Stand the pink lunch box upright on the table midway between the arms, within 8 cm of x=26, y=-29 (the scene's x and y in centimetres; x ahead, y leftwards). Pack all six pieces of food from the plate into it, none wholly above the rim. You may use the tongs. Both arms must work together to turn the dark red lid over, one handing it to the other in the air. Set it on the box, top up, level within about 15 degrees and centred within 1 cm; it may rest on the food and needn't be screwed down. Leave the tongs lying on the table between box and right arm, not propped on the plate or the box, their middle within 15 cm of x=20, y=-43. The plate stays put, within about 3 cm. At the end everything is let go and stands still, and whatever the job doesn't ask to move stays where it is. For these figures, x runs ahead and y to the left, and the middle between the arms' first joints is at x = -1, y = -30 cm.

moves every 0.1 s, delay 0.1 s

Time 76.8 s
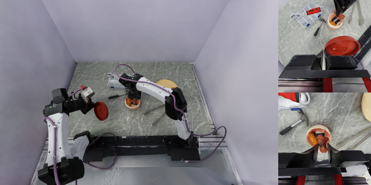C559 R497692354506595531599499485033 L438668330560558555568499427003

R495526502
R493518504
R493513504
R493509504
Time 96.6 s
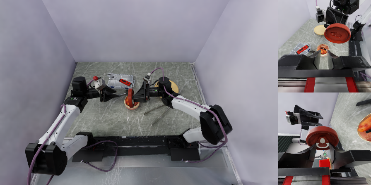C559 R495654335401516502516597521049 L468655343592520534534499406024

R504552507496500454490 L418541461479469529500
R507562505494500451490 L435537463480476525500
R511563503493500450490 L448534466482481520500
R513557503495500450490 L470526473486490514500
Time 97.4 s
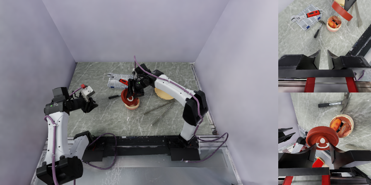C559 R489671347441581504579556524049 L439667332562556555567498426024

R521542505497502451490 L496503495499498502500
R524538502497502454490 L497502496
R525532499497502456490 L498502497
R528522493496503467490 L499502498
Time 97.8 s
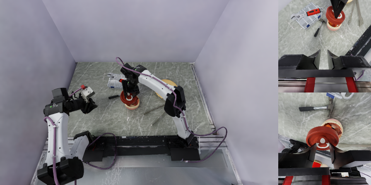C559 R486681352475597507594522525049 L439667331560557556568499427024

R529512490495503477490 L499503499
R529505486494504484490 L500502500
R522500488495503489490
R516499491497503493490
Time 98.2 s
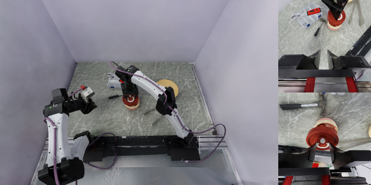C559 R490685352494600506596504527049 L438667330560558556569500427024

R513501492497503494490
R511503492496503495490
R509503493497503496490
R506503495498502497490
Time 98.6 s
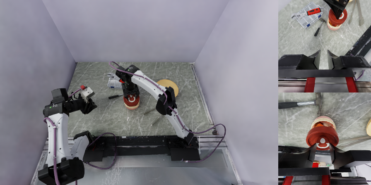C559 R492685351497600505597501525049 L438667330560558556569500427024

R504503497
hold
hold
R499497501
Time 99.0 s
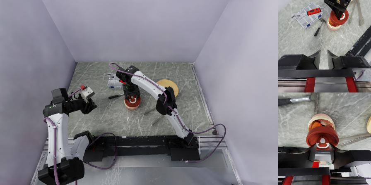C559 R493687350500600503597499523049 L438667330560558556569500427024

R498497501
R498497501
R498497501
R498497501
R498497501
R499497501
R499497501
R499497501
R499497500
R499497501
R499497501
R500497501
R496505506499500502490
R493512511497500503490
R492517513497500503490
R491523513496500503490
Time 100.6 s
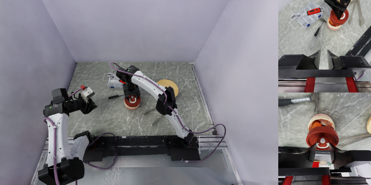C559 R492685351498600504597501523049 L438667330560558556569500427024

R495533508495499500490
R495537504494499499490
R496533502495498499490
R498529500495498498490
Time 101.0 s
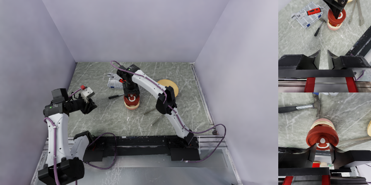C559 R491687353496600505597503522049 L438667330560558556569500427024

R499526500495499498490
R499523500495499498490
R500523499495499498514
R500523499495499497512
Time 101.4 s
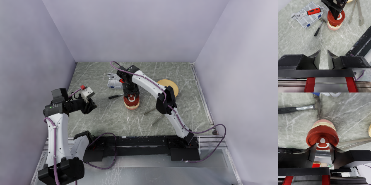C559 R491688354495600505597504522050 L438667330560558556569500427024

R501522499495499497510
R501518500496499498500
R501509500
hold
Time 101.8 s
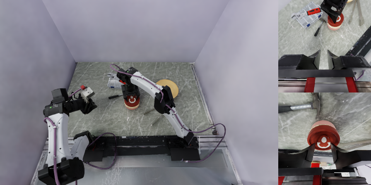C559 R490694353497600500597503523061 L438667330560558556569500427024

R501488500
R502478499
R504466489509500501500
R506456480517500503500
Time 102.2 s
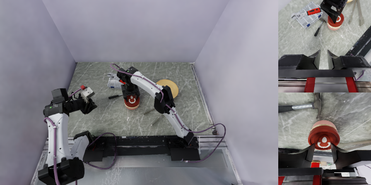C559 R490692354495600500597505523061 L438667330560558556569500427024

R509453472521501503500
R501440474527501508500
R490446490524502511500
R492465501517504509500
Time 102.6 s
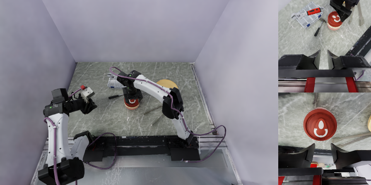C559 R495684343497599512596500527061 L438667330560558556569500427024

R495483507510505505500
R499495508505505502500
R500494505504504501500
R499492505504504502500
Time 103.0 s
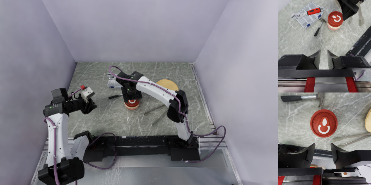C559 R493680343492598520596502527061 L438667330560558556569500427024

R500492504503504502500
R500492503503503502500
R500493501
R500493500
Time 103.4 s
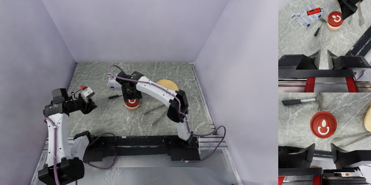C559 R493680344493597523597502524061 L438667330560558556569500427024

R500493499
R500495499
R500497499
hold
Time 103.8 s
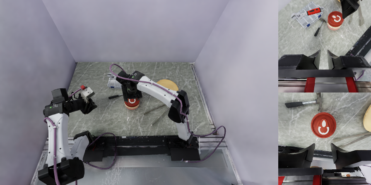C559 R493677344491597524597503523061 L438667330560558556569500427024

R500502499
R500502499
hold
hold
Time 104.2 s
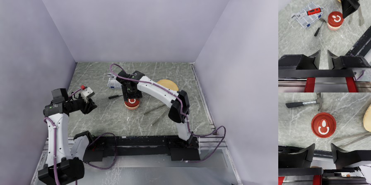C559 R493677344491597524597503523061 L438667330560558556569500427024

hold
hold
hold
hold
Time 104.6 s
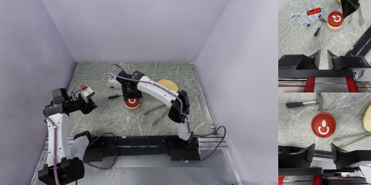C559 R493677344491597524597503523061 L438667330560558556569500427024

hold
hold
hold
hold
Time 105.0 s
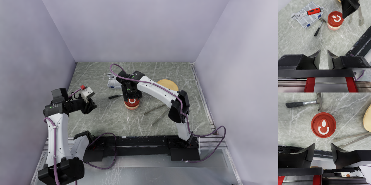C559 R493677344491597524597503523061 L438667330560558556569500427024

done
